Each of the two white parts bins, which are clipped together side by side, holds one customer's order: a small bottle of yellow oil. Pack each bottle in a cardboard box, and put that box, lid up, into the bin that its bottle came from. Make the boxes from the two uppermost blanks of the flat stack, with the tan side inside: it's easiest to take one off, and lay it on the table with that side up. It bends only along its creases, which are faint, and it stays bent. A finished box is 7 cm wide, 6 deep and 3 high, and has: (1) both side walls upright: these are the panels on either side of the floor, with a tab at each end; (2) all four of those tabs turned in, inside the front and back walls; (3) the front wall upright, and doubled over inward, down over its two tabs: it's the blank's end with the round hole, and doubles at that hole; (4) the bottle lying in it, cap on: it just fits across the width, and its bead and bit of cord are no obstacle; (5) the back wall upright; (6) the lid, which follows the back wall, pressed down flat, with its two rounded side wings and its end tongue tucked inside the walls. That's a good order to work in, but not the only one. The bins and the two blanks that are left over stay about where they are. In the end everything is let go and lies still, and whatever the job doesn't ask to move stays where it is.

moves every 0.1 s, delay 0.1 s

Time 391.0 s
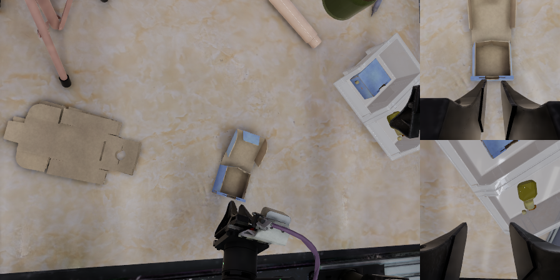C576 R641644271499593536599495516055 L551657228527552581595500469021

R532509505496485505500 L502504515491500505500
R523509503497489505500 L500509510492500506500
R520511501496489506500 L499516511487501509500
R514512501497488506500 L499519511485502510500
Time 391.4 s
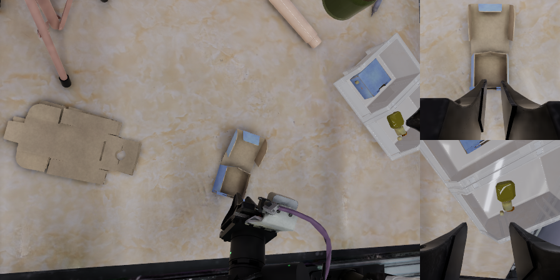C576 R653646272496595531597496525055 L553654233526556578595498470021

R515512504497488506500 L501517515483501509500
R512511502498492506500 L498516510487501508500
R508510501498493506500 L498518506486502509500
R504508502499493507500 L497520505487503509500
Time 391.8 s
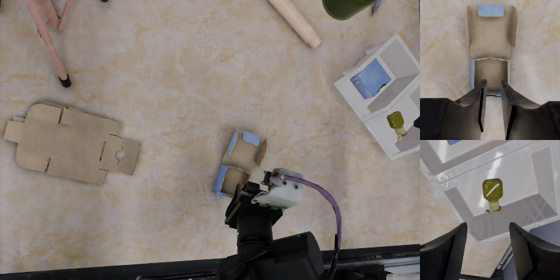C576 R660648273494596527594497533055 L554655237523568570596498471021

R505508503499494506500 L499519508487502508500
R504508502499495506500 L496518508489501507500
R499508501500496506500 L496518503492502506500
R495506501500497507500 L496519500495502505500
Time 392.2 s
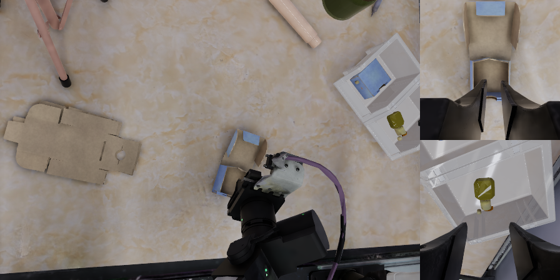C576 R663649274493596526593497536055 L555657239521574564596498471021

R493505501501498507500 L496520500497502505500
R493505502501499507500 L496522501498501505500
R494505502501499507500 L496522502498501505500
R494505502501499507500 L496519502498501504500
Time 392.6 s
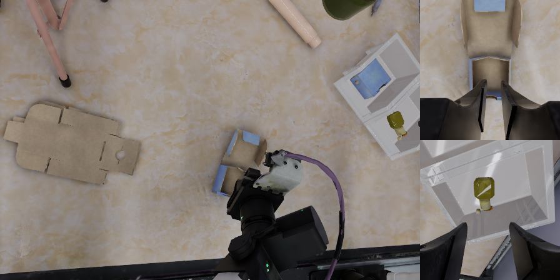C576 R663649274492596526592498538055 L555659239520576561596498471021

R495505501501500506500 L496516502499501503500
R495503501500500504500 L496514502499501503500
R496501501 L496514503499501503500
R497501500 L495514503499501503500
